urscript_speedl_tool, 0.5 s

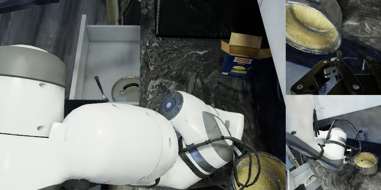R 276 834 367, 64 76 8, -36 21 91, 34. Camera 981, 0 84 54, 100 0 0

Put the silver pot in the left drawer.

speedl(in_tool([0.041, -0.028, 0.047, -0.13, 0.03, -0.18]), a=5)
rq_move(140)
